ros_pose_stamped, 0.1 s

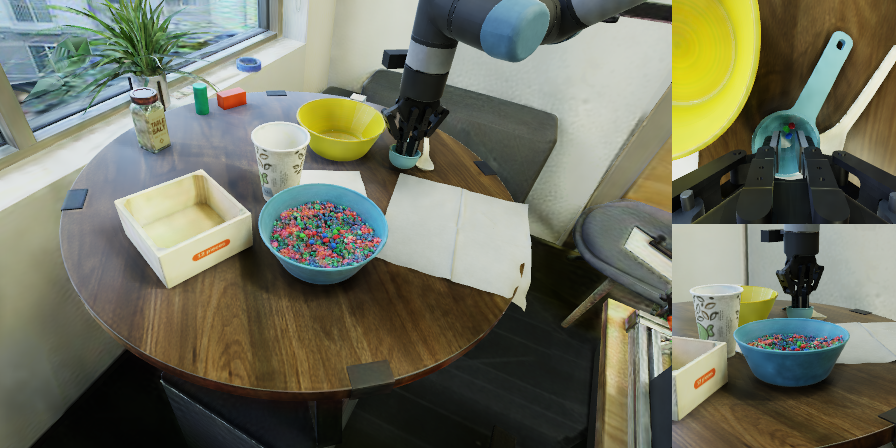R 615 -137 42, 0 1 -100, -64 -77 0, 15. Camera 428 516 417, 32 -67 -66, -86 -51 10
pose: {position: {x: 0.6147, y: -0.1373, z: 0.0421}, orientation: {x: -0.940, y: 0.340, z: 0.002, w: 0.003}}
gripper: {position: 0.0152}

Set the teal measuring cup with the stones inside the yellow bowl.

pose: {position: {x: 0.6161, y: -0.1404, z: 0.0676}, orientation: {x: -0.926, y: 0.378, z: -0.012, w: 0.007}}
gripper: {position: 0.0300}
